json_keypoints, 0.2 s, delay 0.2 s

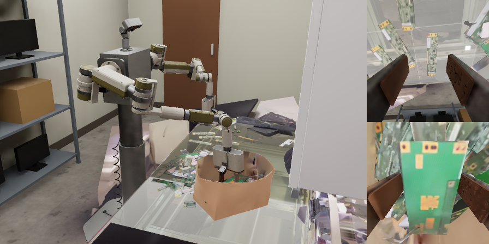R 674 -317 107, 9 0 -100, -92 39 -8, 73. L 383 331 145, -2 0 -100, -8 -100 0, 50. Camera 950 -1676 906, -32 88 -34, 94 34 0
{"right": {"points": [663.6, -317.0, 226.7, 716.8, -335.2, 110.8, 631.2, -299.0, 103.4]}, "left": {"points": [385.2, 330.6, 265.1, 380.1, 295.7, 145.1, 385.9, 365.7, 145.1]}}

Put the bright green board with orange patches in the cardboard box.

{"right": {"points": [664.8, -316.6, 223.4, 712.2, -332.6, 107.2, 638.2, -301.7, 100.5]}, "left": {"points": [385.1, 330.6, 265.1, 380.0, 295.6, 145.1, 385.8, 365.7, 145.1]}}
